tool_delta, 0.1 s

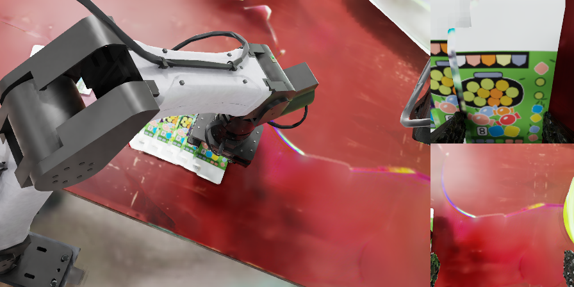R 334 394 184, 14 88 45, 96 -1 -28, 94. L 105 688 247, -8 100 1, 94 8 -34, 59. Camera 705, 14 93 35, 99 -15 0

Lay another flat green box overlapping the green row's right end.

R500500500 L505503497500503500494
